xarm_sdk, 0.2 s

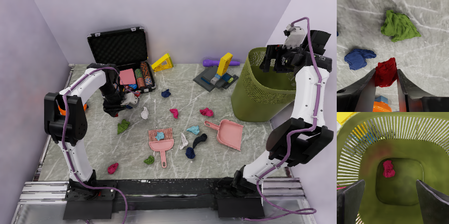R 436 -444 305, 81 3 -58, 3 -100 0, 79. L 340 238 91, -13 -20 -97, -99 7 12, 30. Camera -124 7 858, 52 -3 -86, -2 -100 2
right.set_servo_cartesian([436.1, -443.7, 305.1, -179.8, -54.5, 1.7])
right.set_gripper_position(763)
left.set_servo_cartesian([340.5, 237.8, 91.2, 172.9, -12.1, -92.5])
left.set_gripper_position(287)

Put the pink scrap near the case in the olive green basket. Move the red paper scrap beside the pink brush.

right.set_servo_cartesian([435.4, -440.0, 307.8, -180.0, -54.3, 2.1])
right.set_gripper_position(768)
left.set_servo_cartesian([304.5, 215.0, 93.0, 174.6, -9.4, -99.4])
left.set_gripper_position(0)
